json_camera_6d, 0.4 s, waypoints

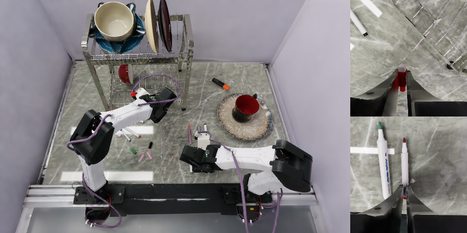R 102 215 957, -5 6 100, 100 -4 5, 8. L -85 -8 1014, -22 -7 97, 68 -73 11, 13. Camera 956, 2 -50 -87
{"right": {"position": [0.102, 0.215, 0.957], "rotation": [-0.044, -0.997, 0.063, 0.998, -0.041, 0.048], "gripper": 0.008}, "left": {"position": [-0.085, -0.008, 1.014], "rotation": [-0.703, -0.680, -0.207, 0.675, -0.730, 0.106], "gripper": 0.013}}

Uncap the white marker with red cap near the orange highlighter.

{"right": {"position": [0.105, 0.209, 0.965], "rotation": [-0.015, -1.000, 0.016, 0.999, -0.015, 0.029], "gripper": 0.021}, "left": {"position": [-0.122, 0.052, 1.031], "rotation": [-0.611, -0.779, -0.141, 0.697, -0.614, 0.371], "gripper": 0.000}}
